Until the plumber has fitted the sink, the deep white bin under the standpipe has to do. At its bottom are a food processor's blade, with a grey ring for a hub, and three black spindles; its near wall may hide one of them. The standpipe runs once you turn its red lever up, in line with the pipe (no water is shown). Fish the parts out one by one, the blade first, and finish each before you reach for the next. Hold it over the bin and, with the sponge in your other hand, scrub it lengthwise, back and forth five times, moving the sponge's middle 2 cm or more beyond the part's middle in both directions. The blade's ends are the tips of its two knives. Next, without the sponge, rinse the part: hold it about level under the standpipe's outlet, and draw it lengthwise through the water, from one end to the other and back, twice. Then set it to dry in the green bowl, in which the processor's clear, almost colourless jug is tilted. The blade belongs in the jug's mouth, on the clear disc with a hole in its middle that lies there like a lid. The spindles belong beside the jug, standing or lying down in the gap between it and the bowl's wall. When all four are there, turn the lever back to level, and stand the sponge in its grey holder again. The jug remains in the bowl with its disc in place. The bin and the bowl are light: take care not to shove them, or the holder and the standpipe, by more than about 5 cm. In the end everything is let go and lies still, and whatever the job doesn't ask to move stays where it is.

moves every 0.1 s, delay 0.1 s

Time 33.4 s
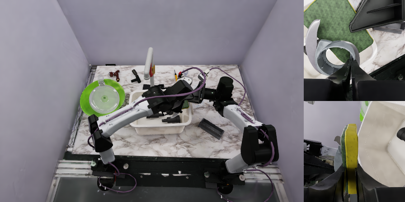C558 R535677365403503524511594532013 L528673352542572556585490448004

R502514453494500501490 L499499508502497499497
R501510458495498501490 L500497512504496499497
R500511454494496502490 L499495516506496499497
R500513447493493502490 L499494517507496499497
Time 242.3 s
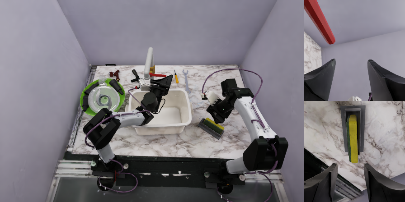C558 R582706349478596516566503575045 L518671393529482594507402479059

R500501502
R500501502
R500501502
R501502501
R501502501
R500502501
R500502501
R500502501
R500502501
R500502501
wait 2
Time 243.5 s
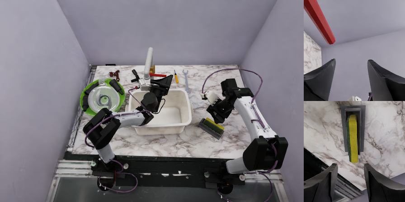C558 R582706349478596515566503575045 L518671393529482594507402479059

hold
hold
hold
hold
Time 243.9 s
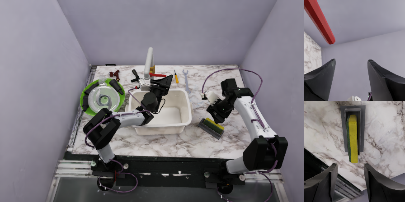C558 R582706350478596515566503575045 L518671393529482594507402479059

hold
hold
hold
hold
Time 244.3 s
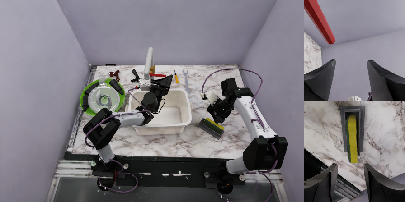C558 R582706350479596516566502575045 L518671393529482594507402479059

hold
hold
hold
hold
